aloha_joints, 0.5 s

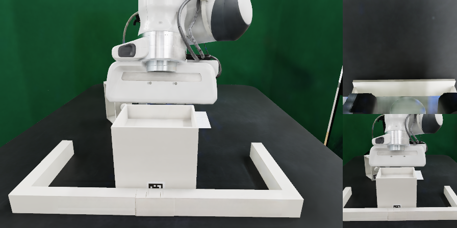R joints 0 27 4 -139 42 185 8, 509 -31 74, 28 -2 -96, 4 100 -1, 33. Camera 949 -24 244, -94 2 -33, 2 100 1
[-0.001, 0.478, 0.069, -2.431, 0.727, 3.234, 0.137, 0.41]

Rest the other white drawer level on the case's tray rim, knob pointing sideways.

[-0.022, 0.298, 0.057, -2.534, 0.731, 3.142, 0.065, 0.42]
